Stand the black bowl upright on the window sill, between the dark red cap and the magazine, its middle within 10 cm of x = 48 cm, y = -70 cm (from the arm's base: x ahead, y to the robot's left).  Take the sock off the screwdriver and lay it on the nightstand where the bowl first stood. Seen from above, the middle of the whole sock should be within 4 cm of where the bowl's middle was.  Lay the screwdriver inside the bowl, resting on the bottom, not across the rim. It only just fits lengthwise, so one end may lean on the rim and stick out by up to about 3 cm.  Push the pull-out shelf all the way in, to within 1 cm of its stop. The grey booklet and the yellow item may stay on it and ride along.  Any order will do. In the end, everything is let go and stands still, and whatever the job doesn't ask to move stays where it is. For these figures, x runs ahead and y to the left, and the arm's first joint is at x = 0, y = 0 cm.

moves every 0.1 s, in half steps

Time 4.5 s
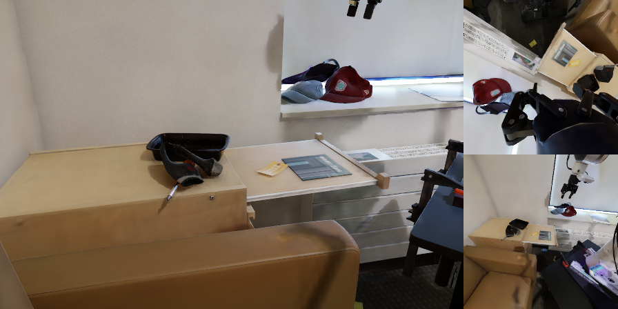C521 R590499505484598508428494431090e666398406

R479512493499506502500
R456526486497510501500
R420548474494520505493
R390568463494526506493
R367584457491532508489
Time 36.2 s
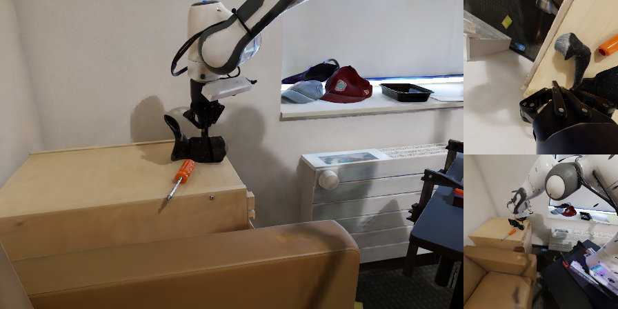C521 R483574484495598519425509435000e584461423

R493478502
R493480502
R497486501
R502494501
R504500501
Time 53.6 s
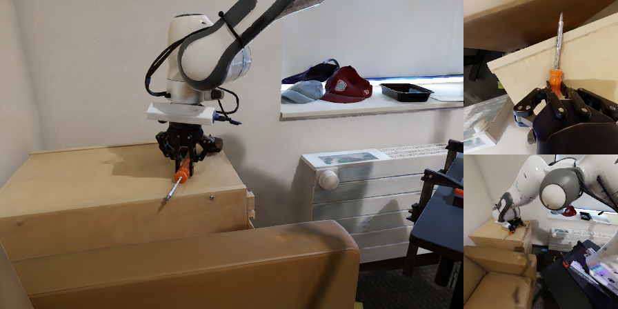C521 R474584442492600501401492511030e581466408

R501512498
R501512498
R503512499
R503512499
R503512499
R503512499
R503512499
R503512499
R503512499
R503512499
R503512499
R502484492
R502458488
R502420482
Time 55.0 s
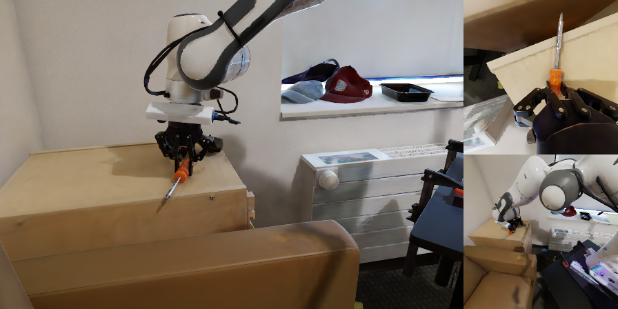C521 R473583441492600501401492510030e581465408

R503384476
R529360488499506496490
R558352504502514494490
R611378542501528492490
R650406569499540491490
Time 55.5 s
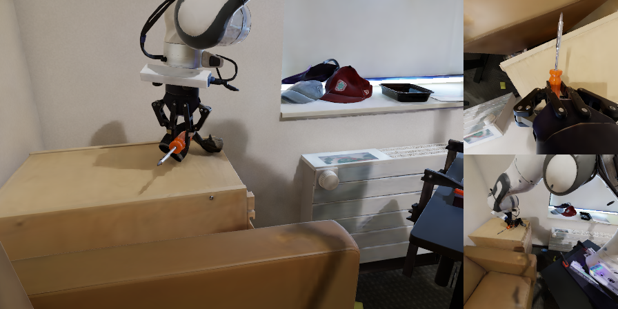C521 R474564443491600501402491518030e585452407

R680432587497546491490
R691444592495550494490
R693448587497552497490
R691450578496554499490
R689450571496552501490
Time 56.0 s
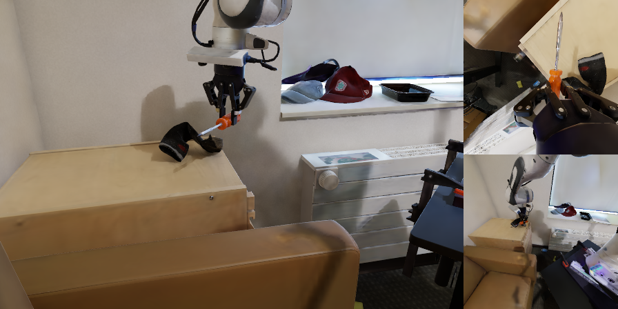C521 R503557464496600502412495547030e595433409

R687452566495552503490
R686454563495552503490
R684456561495552503490
R680458560495552503490
R676460560494552505490
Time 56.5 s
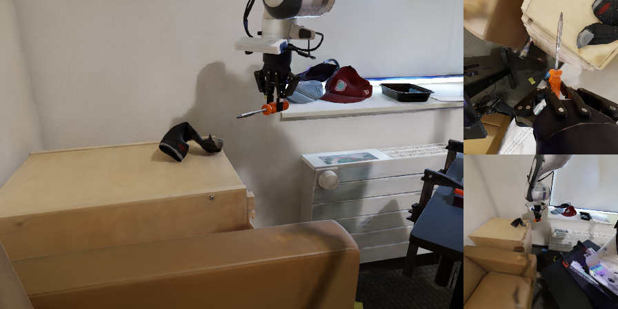C521 R534553481498600502431497572030e606420413

R674462560494552505490
R672462561496552507490
R669464562496550507490
R667464564496550507490
R662466564496548507490
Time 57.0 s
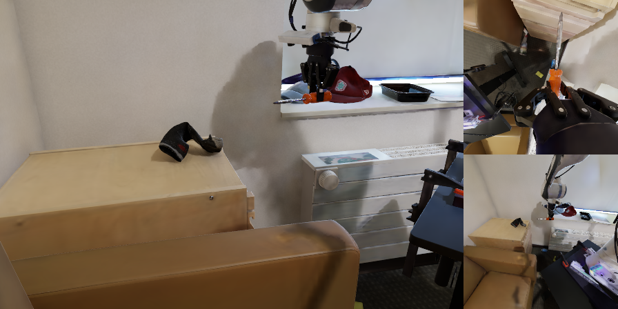C521 R563550496499600501455498589030e616413417

R659466568496548505490
R656468571498546506490
R655470575499546504490
R652474578499548504490
R651476580497548503490
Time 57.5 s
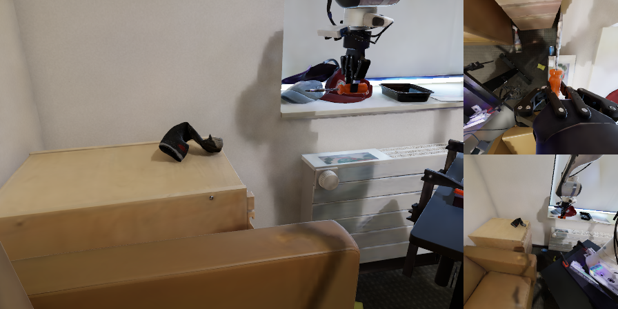C521 R595547515499600501486499599030e624410425

R646478582497550503490
R643480585497550503490
R637482596497552503490
R634486606495554503490
R631490615496554501490
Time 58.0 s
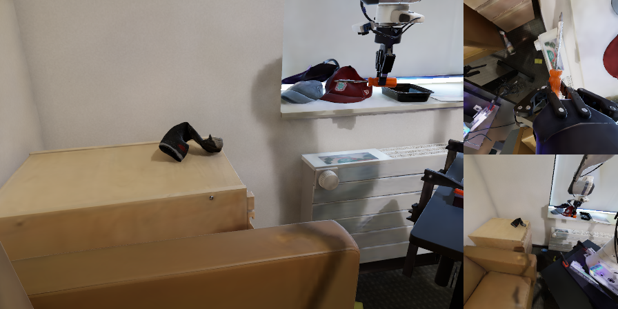C521 R624545532497600501519500598030e627411434

R631494622496556499490
R628498627497556497490
R622502629497556497490
R619506634497554497490
R618508638497552497490
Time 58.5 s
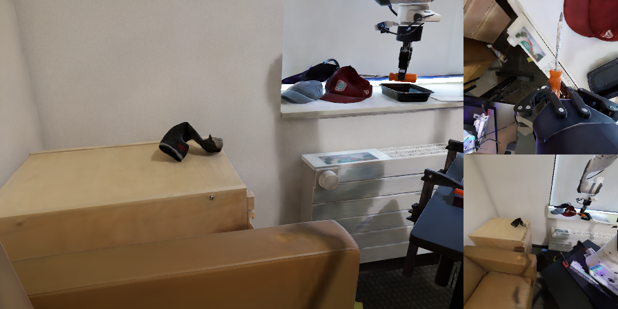C521 R647545551498600500549500587030e626420449

R617508640497552497490
R618508643496552499490
R618512645498550499490
R615516648498548499490
R602532642498548499490
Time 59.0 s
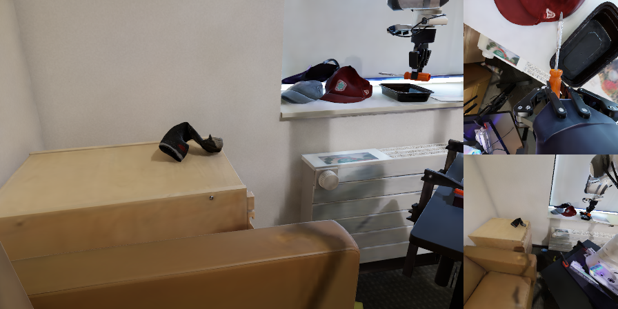C521 R671547574499600500574501567031e633437469

R587544635498546499490
R559550611499538497490
R537550589499530497490
R512530561499518497490
R495510541498510499490
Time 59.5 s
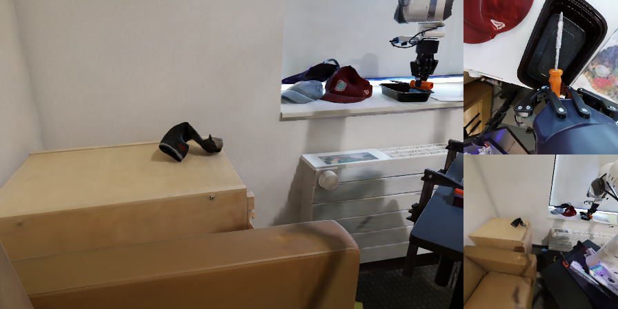C521 R686559592500600499588500547031e648458483

R490490526
R488480517
R490476512
R493478508
R496482505
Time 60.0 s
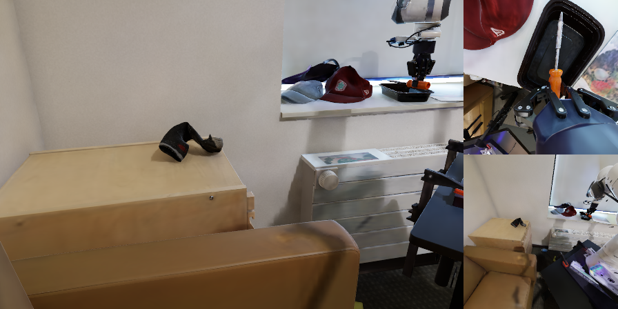C521 R684558594500600499589500546031e649462484

R499488502
R501494498
R501498496
hold
hold
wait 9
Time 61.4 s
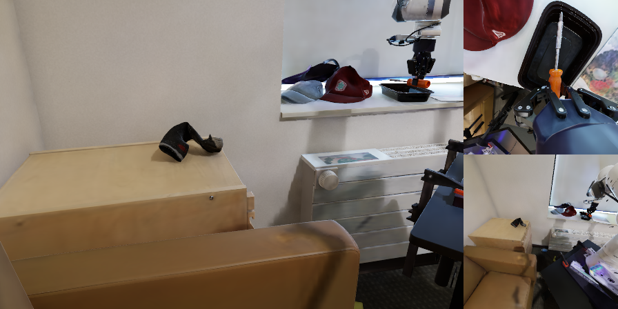C521 R684557595500600499589501546031e650461484

hold
hold
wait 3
R499518504
R496534505
R496540505
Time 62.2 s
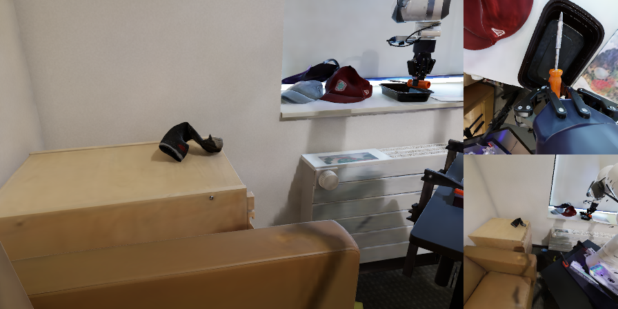C521 R684558594500600498589501546031e649462484

R496550507
R498552512
R500550515
R501544517
R502534520506500500490
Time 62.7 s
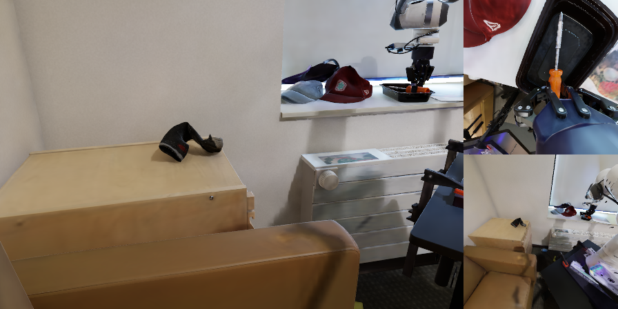C521 R684564593500600496589501546031e649464484

R502532520506500500490
R502532520506500502490
R500534519
R500534519
R502530520506500502490
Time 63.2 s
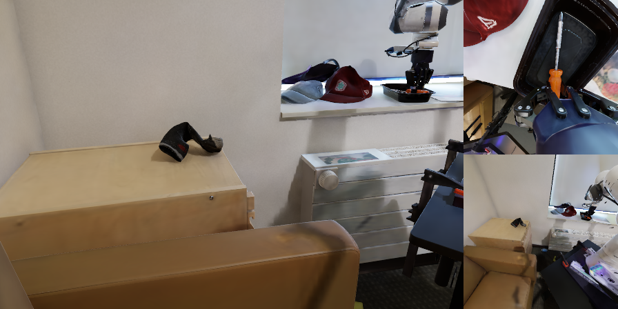C521 R684567592500600497589501546031e649466484

R502524521506500502490
R502520521506500502490
R502516521506500502490
R502516521506500502490
R502516521506500502490
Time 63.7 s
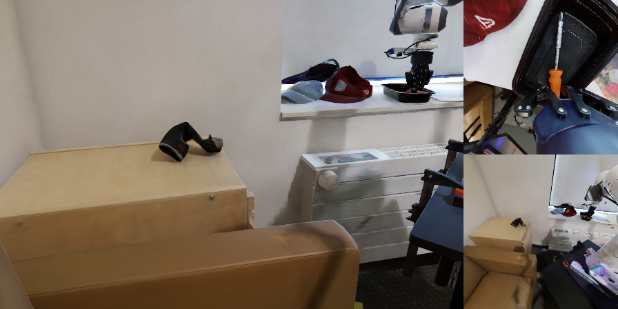C521 R683568593500600497589501546031e649466485

R502514520
R503510516
R501506511
R500504506
R497504503
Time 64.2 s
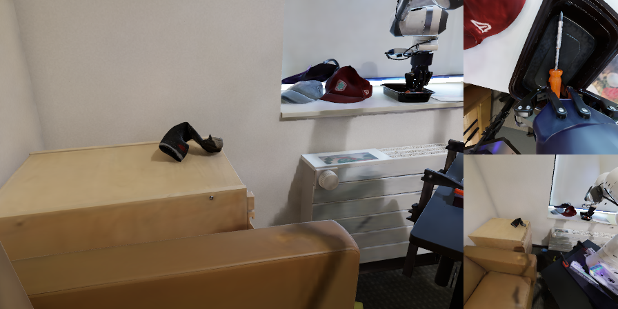C521 R684569595500600499589501546030e651468485

R498504499
R497504497
R499504496
R499504496
R499504496
R499502496
R499502496
R499502496
R499502496
R499502496
R499502496
R499502496
R499502496
R499502496
R499502496500500500516
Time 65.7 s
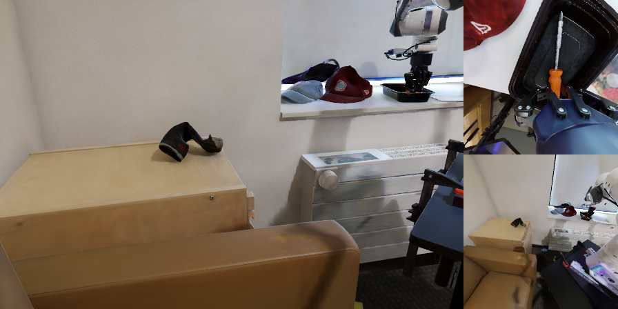C521 R684569596500600499589501546030e651469485

R499502496500500500516
R499502496500500500516
R501498498501500498508
R501488503
R503486505
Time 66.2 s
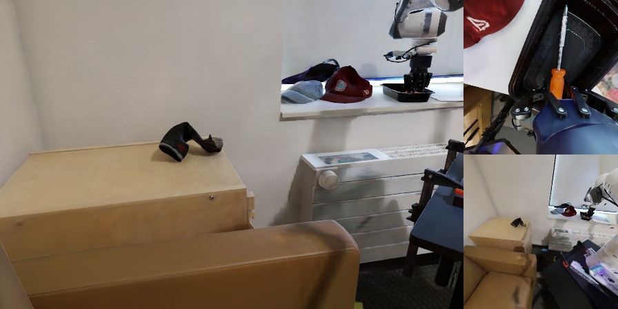C521 R683571595500600498589501546046e651469485

R503486503
R503488503
R504488501
R503490499
R503494499
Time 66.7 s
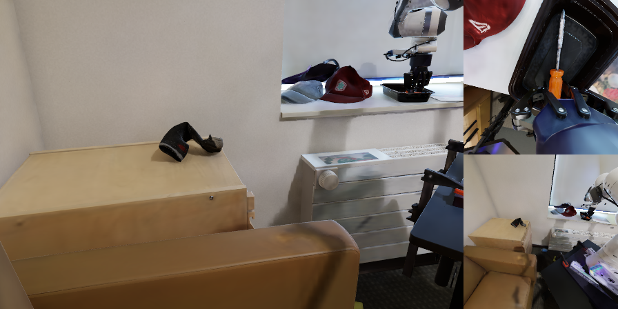C521 R684570595500600499589500546046e650468485

R501474498
R501454498
R499426496499498502507
R499406489497498501507
R499394477496498501529
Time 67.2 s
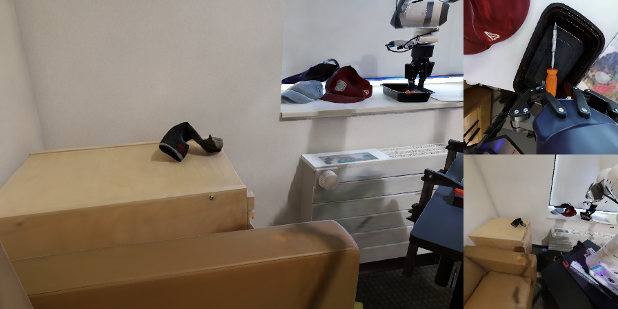C521 R684560597500600502589499545055e649463484

R501388465494498500524
R502404461494496500533
R500420460493496502522
R500454466493494502513
R502478473492494499500
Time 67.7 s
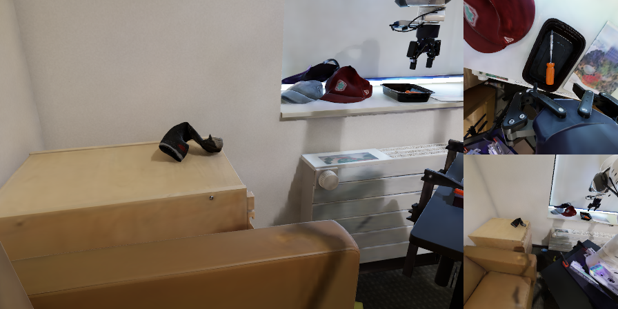C521 R684544594499600502590500544090e647452481

R504496480492494498500
R505502485492494498500
R504502489494494498500
R505498491494494498500
R504496495496496499500
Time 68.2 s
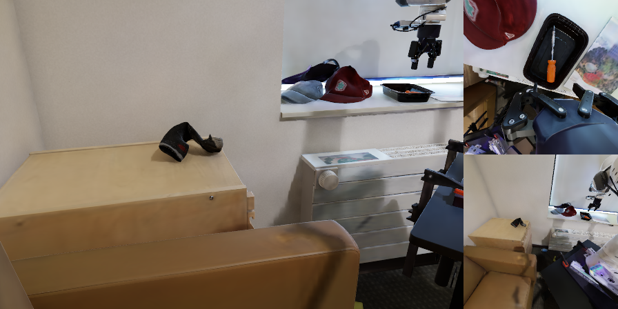C521 R684544592499600500589500545090e647451480

R501496498
R499496502
R499496504
R501496504
R501498504
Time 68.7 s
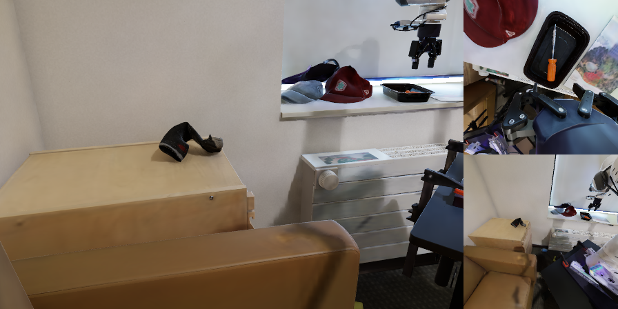C521 R684543591500600499589501546090e647451480

R501500504
hold
hold
hold
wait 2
R499504502
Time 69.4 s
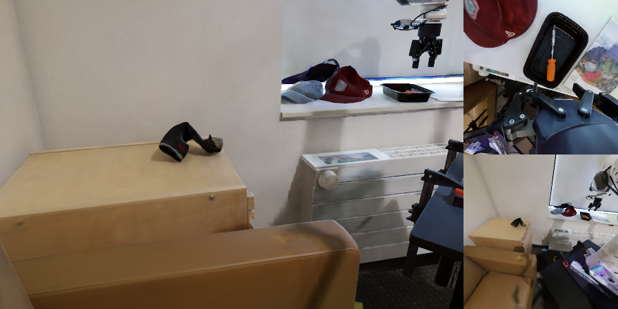C521 R685543591500600499589501546090e647451480

R497504501
R497504501
hold
hold
hold
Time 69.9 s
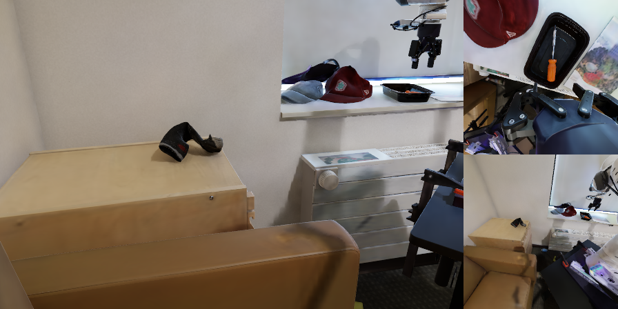C521 R684543591499600499589501546090e647451480

hold
hold
hold
hold
hold
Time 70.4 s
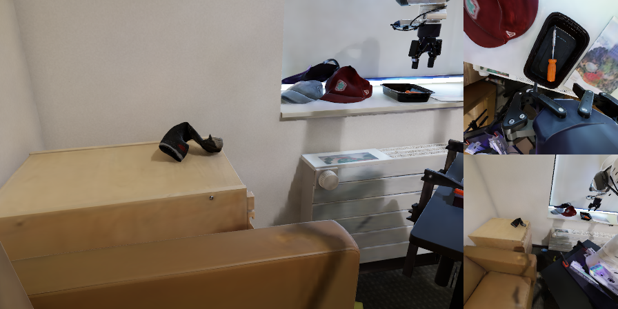C521 R684543591499600499589501546090e647451480

done
